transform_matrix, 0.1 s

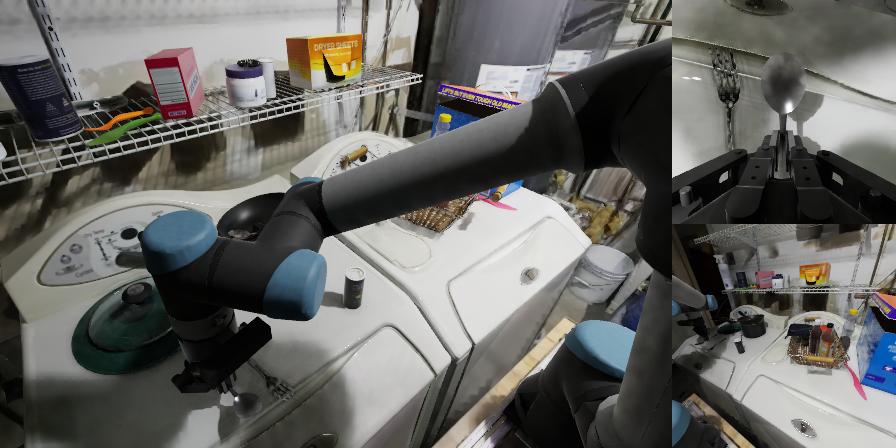R 342 478 47, 0 0 -100, -25 97 0, 7. Camera 16 514 561, 65 -49 -59, -59 -81 2
matrix: -0.967 -0.255 0.005 0.342 -0.255 0.967 -0.002 0.478 -0.004 -0.003 -1.000 0.047; gripper: 0.007

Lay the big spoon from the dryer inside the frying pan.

matrix: -0.966 -0.257 0.002 0.344 -0.257 0.966 -0.004 0.476 -0.001 -0.004 -1.000 0.062; gripper: 0.000
